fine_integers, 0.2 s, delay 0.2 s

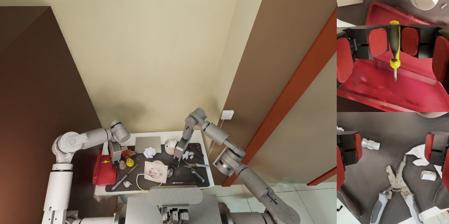R 496 -84 55, 4 7 -100, 86 -50 0, 106. L 495 391 65, 4 25 -97, -95 -29 -12, 3. Camera -114 32 1259, 66 -3 -75, -3 -100 1
49566,-8445,5529,-26840,-15420,-1081,10600,49540,39111,6548,-23475,17096,1657,261

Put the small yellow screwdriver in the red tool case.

49299,-8695,5334,-27361,-14800,-1158,10600,49573,39032,6165,-23478,17083,1610,58
